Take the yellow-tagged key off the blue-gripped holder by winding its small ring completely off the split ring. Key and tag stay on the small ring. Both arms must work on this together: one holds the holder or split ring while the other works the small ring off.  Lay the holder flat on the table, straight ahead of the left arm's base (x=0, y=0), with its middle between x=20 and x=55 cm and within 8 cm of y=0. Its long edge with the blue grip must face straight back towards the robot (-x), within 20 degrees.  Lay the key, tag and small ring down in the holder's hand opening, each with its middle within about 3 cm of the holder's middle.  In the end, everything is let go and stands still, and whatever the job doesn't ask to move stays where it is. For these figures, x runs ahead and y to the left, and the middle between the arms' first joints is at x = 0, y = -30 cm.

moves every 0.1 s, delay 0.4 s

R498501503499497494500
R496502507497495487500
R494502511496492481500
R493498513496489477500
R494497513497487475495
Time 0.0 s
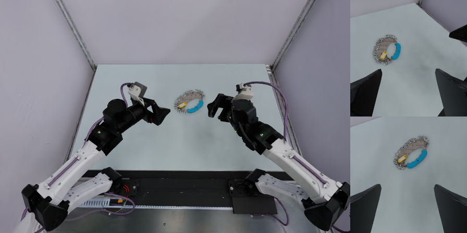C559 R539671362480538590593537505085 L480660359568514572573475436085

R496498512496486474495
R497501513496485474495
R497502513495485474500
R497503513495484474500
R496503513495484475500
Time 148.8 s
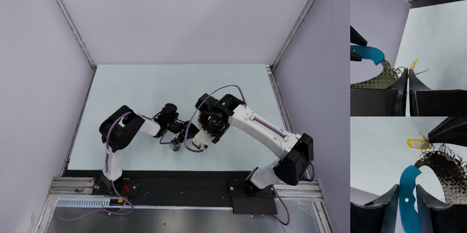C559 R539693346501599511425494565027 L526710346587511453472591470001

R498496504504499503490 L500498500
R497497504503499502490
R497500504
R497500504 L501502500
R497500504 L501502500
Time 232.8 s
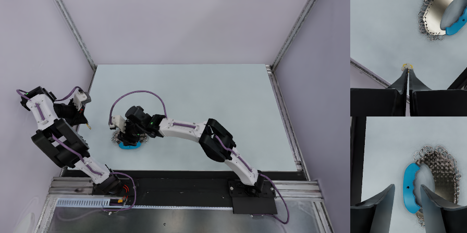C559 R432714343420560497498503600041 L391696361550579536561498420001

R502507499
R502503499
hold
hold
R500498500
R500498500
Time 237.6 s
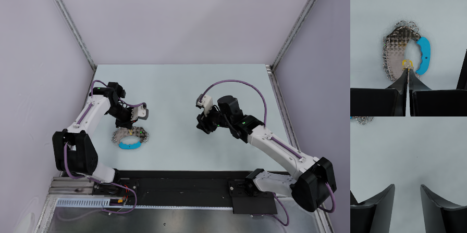C559 R521693355434559546556498583041 L443705356545589498502497400001

R503497495 L499505498
R503498495 L499504498
R503498496 L499504499
R503498496 L499504499
R502498496 L499503499
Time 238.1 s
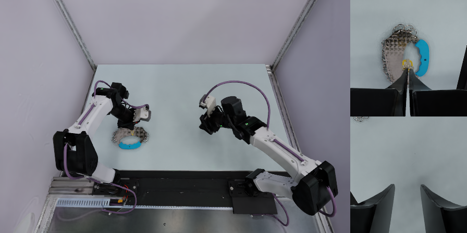C559 R523693355434559547557498582041 L445705355543590497499497400001

R502499497
R501500498
hold
hold
hold
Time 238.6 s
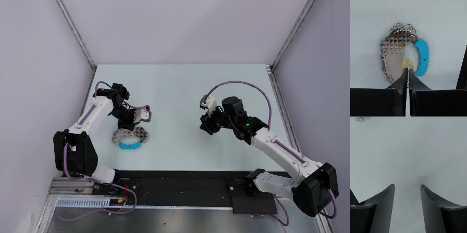C559 R524692354434559547557498582041 L445706355542591497499497400001

hold
L502510498
L504520497
L506529497
L507531500
L501526505
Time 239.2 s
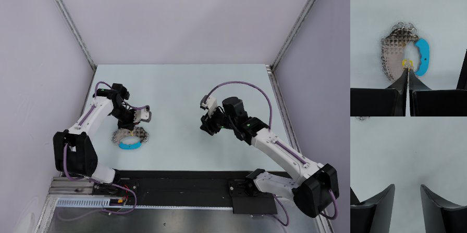C559 R524693353434559546557498582041 L444706355542591498500497400001

L495522507503499499500
L489515508503499499500
L486511507
L483509506
L484509503
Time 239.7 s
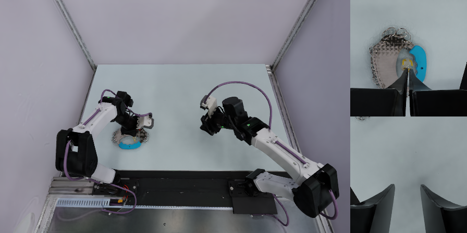C559 R524693353434559546557498582041 L446717351541591495499495400001

L485510502
L487511501
L487513501499503500500
L488512501
L490511501
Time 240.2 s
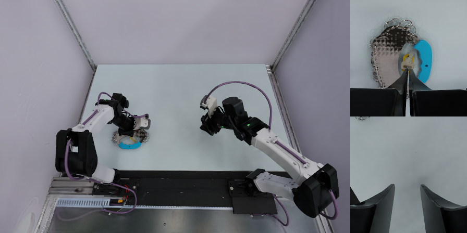C559 R524693353434559546557498582041 L441719353542591499501498400001

L492511501
L493511501
L495510501
L494511501
L494511501
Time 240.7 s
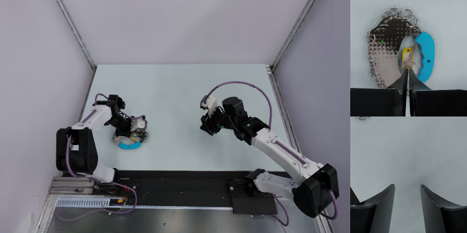C559 R524693353434559546557498582041 L438722353542591498500498400001

L494510501
L495508501
L496506501
L497505500
L497505499
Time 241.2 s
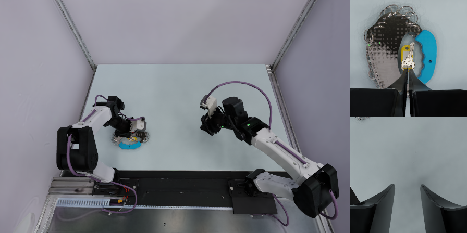C559 R524693353434559546557498582041 L437725353541591498500498400001

L497504499
L498502499
hold
hold
hold
